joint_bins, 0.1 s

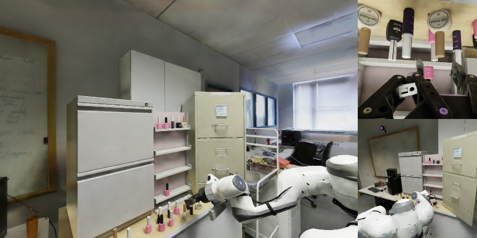R joints -98 71 79 -129 -134 156 61, 646 -112 108, 84 9 -53, -11 99 -1, 46. Camera 35 452 573, 77 -63 1, -63 -77 -1

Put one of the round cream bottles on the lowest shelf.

129 129 128 128 126 127 128 133
